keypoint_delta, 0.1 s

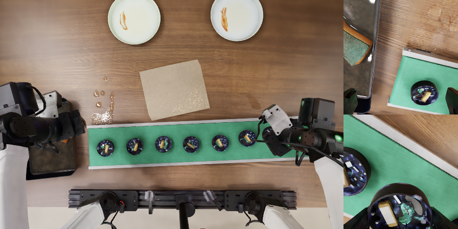R 324 669 -60, 0 100 -1, 83 0 55, 56. L -301 611 -32, 0 100 -1, 95 0 31, 82. Camera 749, 0 100 1, 100 0 0

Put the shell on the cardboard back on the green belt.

R534514486511501507490500500 L500500500504500502496500499
